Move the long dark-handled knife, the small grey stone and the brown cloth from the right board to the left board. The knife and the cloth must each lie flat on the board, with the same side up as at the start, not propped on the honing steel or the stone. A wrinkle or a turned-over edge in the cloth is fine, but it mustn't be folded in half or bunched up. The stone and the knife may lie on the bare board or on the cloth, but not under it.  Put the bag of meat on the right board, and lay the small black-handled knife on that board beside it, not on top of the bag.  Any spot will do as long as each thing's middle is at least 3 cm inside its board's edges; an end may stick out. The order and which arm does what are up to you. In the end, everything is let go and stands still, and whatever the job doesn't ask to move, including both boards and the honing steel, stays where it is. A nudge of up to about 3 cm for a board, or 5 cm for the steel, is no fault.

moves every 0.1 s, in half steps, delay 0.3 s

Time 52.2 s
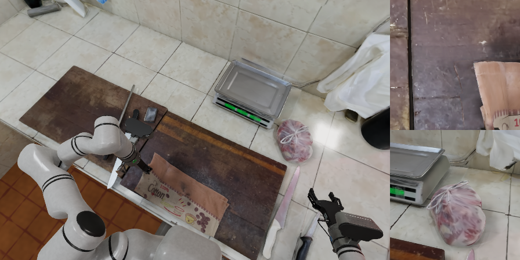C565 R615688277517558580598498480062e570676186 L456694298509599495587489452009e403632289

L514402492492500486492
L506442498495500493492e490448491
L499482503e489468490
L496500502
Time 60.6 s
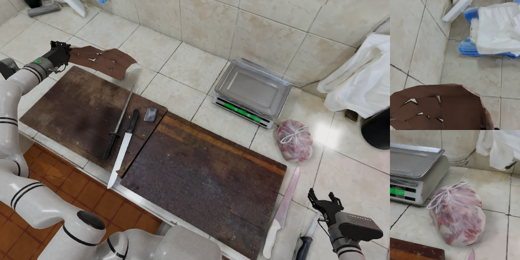C565 R615688277517558580598498480062e570676186 L381643405509536593503407536009e389620276

L475536437484504503492
L478540438484504503492
L477538440484502503492
L479540441484502503492
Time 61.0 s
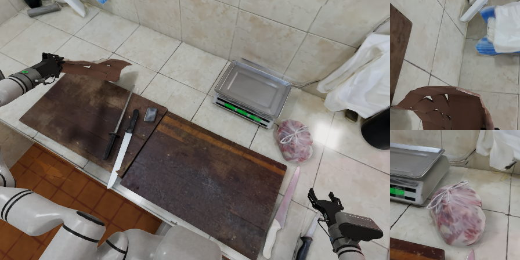C565 R615688277517558580598498480062e570676186 L376647392512545588506411545009e385618268

L479542441484504503492
L480544443486504502492
L479546446486502502492
L481552445486502502492
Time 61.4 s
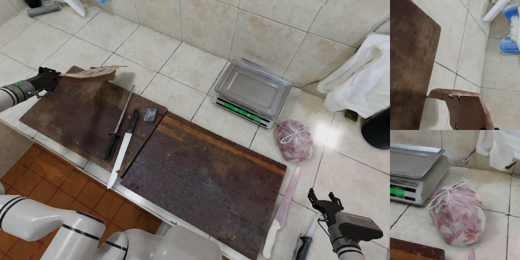C565 R615688277517558580598498480062e570676186 L372655380513555582509417554009e382617262

L482550447486502502492
L482550449486502502492
L482552449486504502492
L482554449487502501492
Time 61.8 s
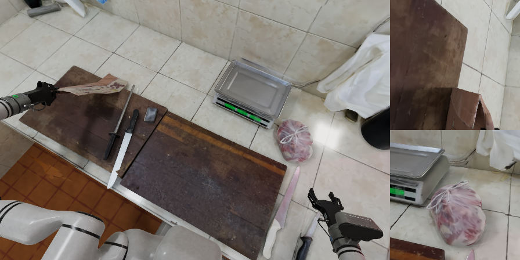C565 R615688277517558580598498480062e570676186 L368664370514563576512423562009e381617258

L482554449487500501492
L484556448486502504492
L485556450485502504492
L485556450485502504492
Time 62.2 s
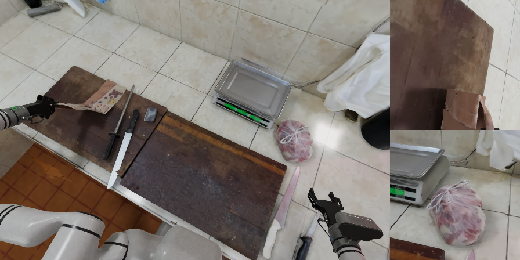C565 R615688277517558580598498480062e570676186 L365674360514570570514429569009e381618255

L482558449485502504492
L483556451485500504492
L482556453485498504492
L484558452485500506492
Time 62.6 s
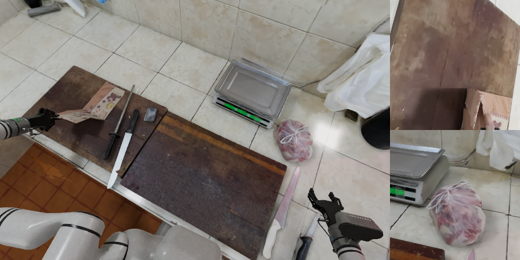C565 R615688277517558580598498480062e570676186 L362685350512577562517436575009e380620253

L483558455485500506492
L486560458485500506492
L487558464485500506492
L491554469486502504492
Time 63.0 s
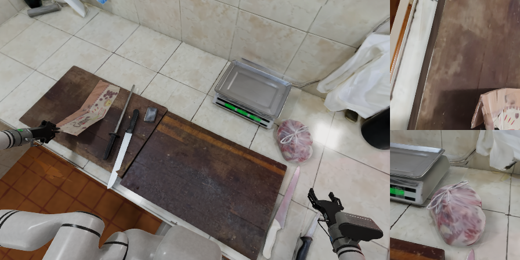C565 R615688277517558580598498480062e570676186 L358696341509584554519446582009e380621251

L494536481492500501492e503522503
L499532487494500502492e503522503
L503534492494500502492
L502532495494500502492
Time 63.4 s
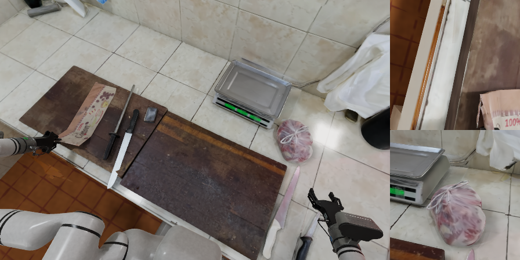C565 R615688277517558580598498480062e570676186 L355707333506589545522455587009e381624252

L501526497494500502492
L501522497
L502518499496500502492
L501516497
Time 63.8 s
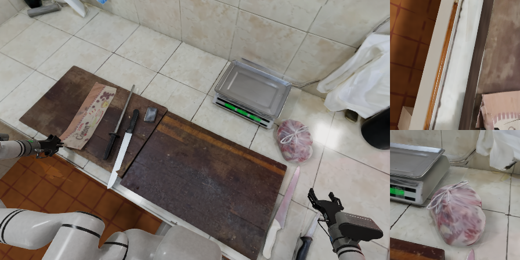C565 R615688277517558580598498480062e570676186 L355712332504591542523459588009e381627253

L499514498496500502492
L498516496
L501514497
L502510499
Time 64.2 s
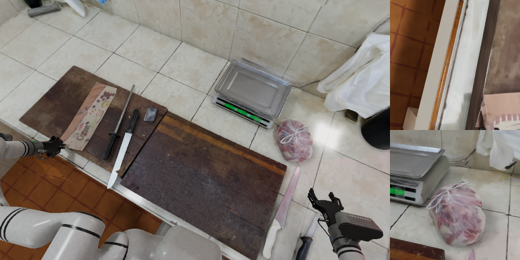C565 R615688277517558580598498480062e570676186 L355716331503592539523461589009e381628254

L500504500
hold
hold
hold
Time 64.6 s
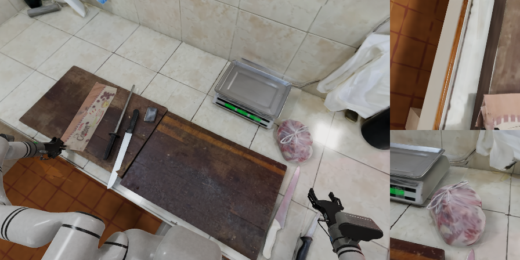C565 R615688277517558580598498480062e570676186 L355718331502592539523462590009e382629255

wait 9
L500500500498498501524
L500500500498498501524
L501498502500500500520
L500498500500500500505
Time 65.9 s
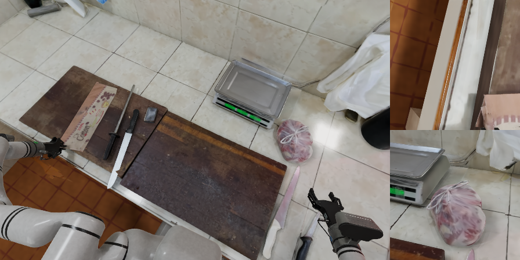C565 R615688277517558580598498480062e570676186 L355718331502592538523462590010e382629255

hold
hold
hold
L498468496
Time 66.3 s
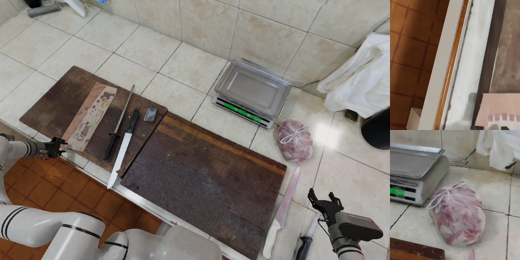C565 R615688277517558580598498480062e570676186 L355718331502592538523462590032e382629255

L498436494
L499408498506498508500
L504402494509496516500
L510404489510496524500
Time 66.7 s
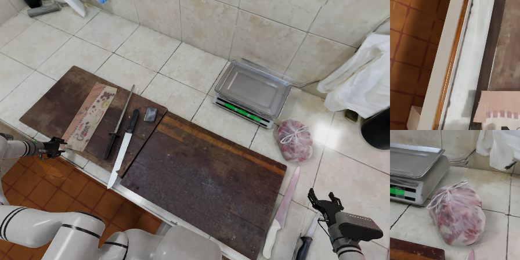C565 R615688277517558580598498480062e570676186 L355714331503593538522463590032e381626253

L512408486513494529500
L509446490508500518500
L502486488499502509500e502488484
L496500495
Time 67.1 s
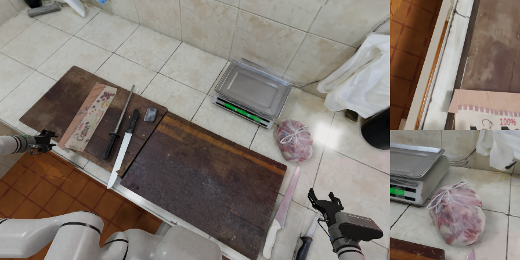C565 R615688277517558580598498480062e570676186 L357694331491589545521458588032e380613243

hold
hold
hold
hold
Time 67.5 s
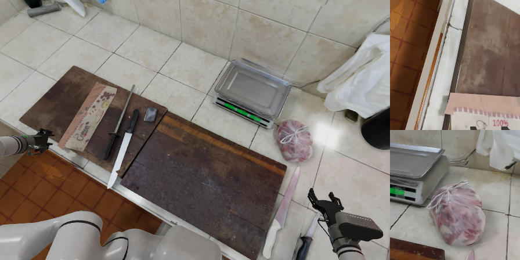C565 R615688277517558580598498480062e570676186 L358690329485588546523458588032e380607239

R496514476489504505493
R495528452480508509493
R495534437473510509495
R493538433470512511500
R497526451478508505500
R495524454478506505500
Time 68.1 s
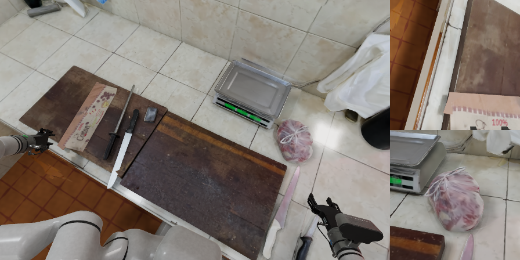C565 R614692271517566574597501476056e571675185 L358690330485588546524458588032e380608239

R493532442473510509500
R497524453479508507500
R497524453481508506500
R493532442476510510500
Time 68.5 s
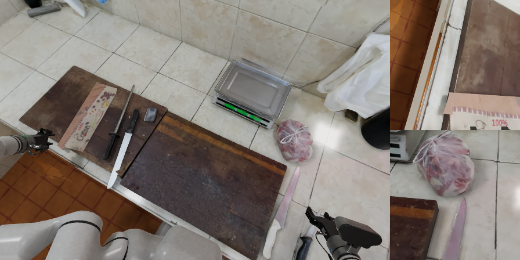C565 R612698260517579559595503469056e575673183 L358690330485588546524458588032e380608239

R495526452480508509500e522482484
R495524454479508507500e524480481
R496530441473510509500
R498526449479508507500
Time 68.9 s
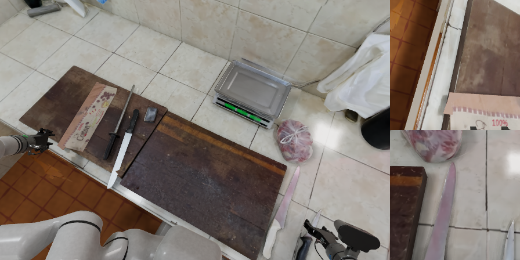C565 R611704250515588546592504462056e578671183 L358690330485588546524458588032e380608239

R498522455481506506500
R495526452480508509500e522478480
R495524454480508509500e525474476
R502514469486504504500
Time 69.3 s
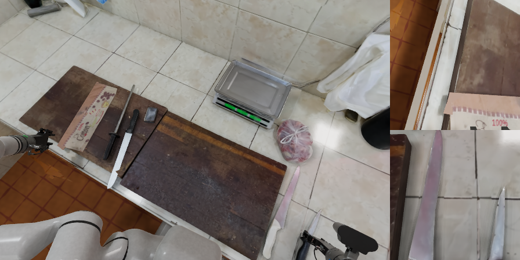C565 R610709240512594531590503456056e582667180 L358690330485588546524458588032e380608239

R500510476490504502500
R498512475491504504500
R499512477489504505500e517478479
R498510479491504504500e522472475
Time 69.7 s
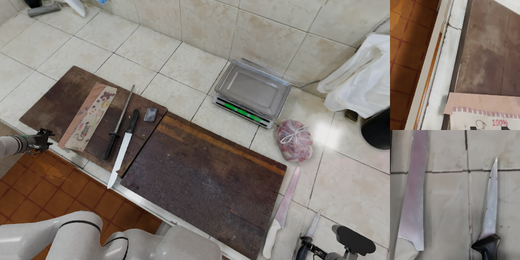C565 R609713233509598520588502452056e585664178 L358690330485588546524458588032e380608239

R504506483494502501500
R502506484494502501500
R499506487494502502500
R499506487494502502500e513480486
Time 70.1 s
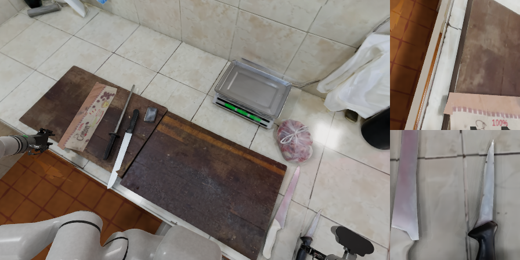C565 R608716229507599514586501450056e588661175 L358690330485588546524458588032e380608239

R499506487494502502500e514476483
R504502489
R503500497
hold
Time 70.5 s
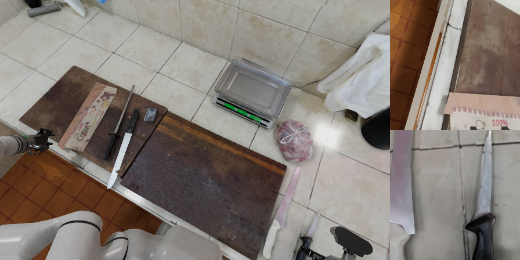C565 R608717226505599510586501449056e589659174 L358690330485588546524458588032e380608239

hold
R499506503
R498510505500502500500
R499512507
R499512507500504500500
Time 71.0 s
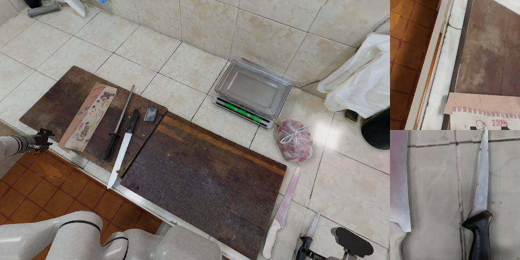C565 R608717225505599509586500448056e590658173 L358690330485588546524458588032e380608239

R497512508e505494496
R498512510e506492493
R501510506502502499500
R501508502
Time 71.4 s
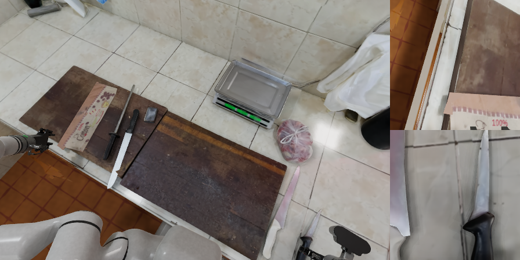C565 R608720227505600508584500446056e589659174 L358690330485588546524458588032e380608239

R498510501
R498512501
R500514500
R500514500
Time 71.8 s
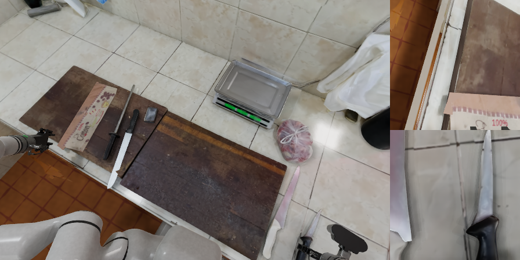C565 R607721228506599509584500445056e589658173 L358690330485588546524458588032e380608239

R500516500
R498516501
R498514501
R498514501
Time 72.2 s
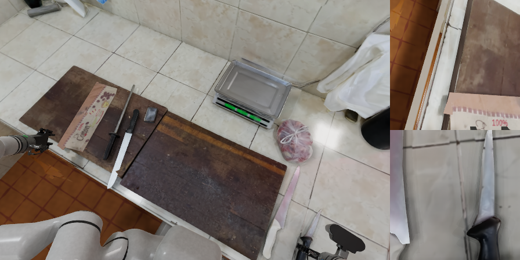C565 R608724228506599509584500445056e589659173 L358690330485588546524458588032e380608239

R500514500
R500510500
R500508500
R497510499
